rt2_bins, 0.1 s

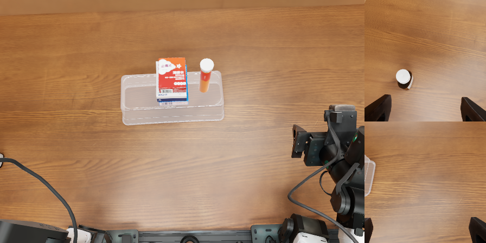R 235 -280 235, 76 0 -65, 0 -100 0, 93. L 193 522 255, 68 6 -73, 18 -98 8, 65. Camera 30 31 907, 33 -1 -94, -3 -100 0

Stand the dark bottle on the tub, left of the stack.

0 128 128 128 128 128 128 7 126 135 120 133 123 130 84
